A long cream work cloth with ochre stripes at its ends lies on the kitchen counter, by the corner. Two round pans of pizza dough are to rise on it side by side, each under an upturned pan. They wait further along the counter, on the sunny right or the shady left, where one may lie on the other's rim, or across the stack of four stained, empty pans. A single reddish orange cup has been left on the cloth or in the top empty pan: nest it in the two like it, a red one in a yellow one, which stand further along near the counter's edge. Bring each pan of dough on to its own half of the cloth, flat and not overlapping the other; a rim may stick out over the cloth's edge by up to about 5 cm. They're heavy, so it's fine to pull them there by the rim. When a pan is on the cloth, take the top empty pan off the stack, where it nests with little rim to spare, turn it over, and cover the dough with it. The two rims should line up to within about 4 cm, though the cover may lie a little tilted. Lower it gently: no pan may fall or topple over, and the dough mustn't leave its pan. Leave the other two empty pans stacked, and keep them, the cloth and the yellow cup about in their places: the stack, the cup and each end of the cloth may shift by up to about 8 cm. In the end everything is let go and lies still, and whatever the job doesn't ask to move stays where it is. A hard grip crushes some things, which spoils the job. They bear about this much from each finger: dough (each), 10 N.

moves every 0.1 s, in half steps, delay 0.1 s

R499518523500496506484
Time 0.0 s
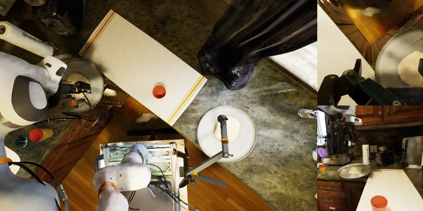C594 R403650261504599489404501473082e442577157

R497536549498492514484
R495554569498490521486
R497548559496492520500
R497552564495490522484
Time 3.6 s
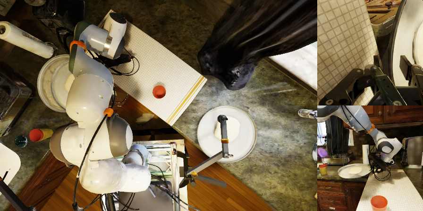C594 R399706306446576464436435459034e444598225

R498494506
R499496502
hold
hold
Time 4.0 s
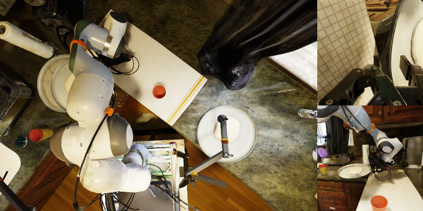C594 R398705306445575464437434459034e444598225

hold
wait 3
R496514494
R493530491
R486538486
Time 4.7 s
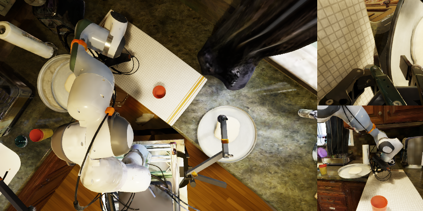C594 R398706306444575463438433459034e444599226

R481544483
R477540482
R474532480
R471524477504502495500
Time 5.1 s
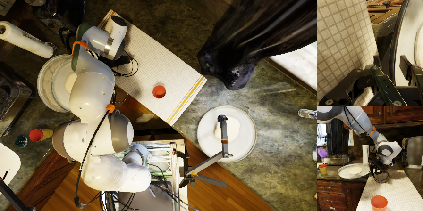C594 R395710304444573462439432460034e444600227

R467518475504502495500
R468514473504502495500
R470510474504504495500
R481508479504504495490
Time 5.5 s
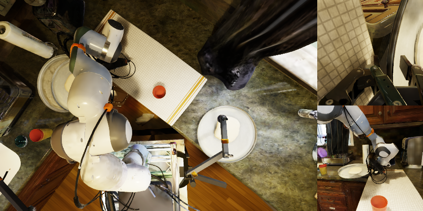C594 R390713302444573461439432459034e443600227

R493504482505504493490
R500502485505504493468
R503500488505504493476
R503498488505504493477
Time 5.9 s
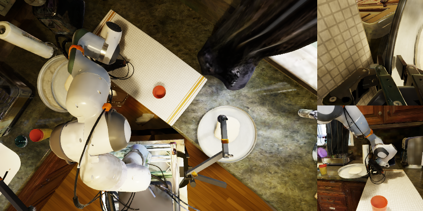C594 R388714301443573461440432459017e442600227

R503496488504504495487
R505498489505504493492
R505500489504504495492
R502500490502502494492
